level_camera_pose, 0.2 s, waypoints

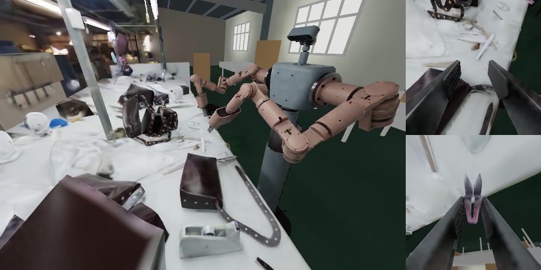R 25 544 1373, 25 96 -9, 34 0 94, 25. L 56 415 823, -37 79 49, 80 0 60, 43. Camera 652, 0 48 88, 100 1 0
R506636593525596491534500594025 L514604456463579549580500560043

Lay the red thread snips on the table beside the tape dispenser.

R502638580525596485542503591000
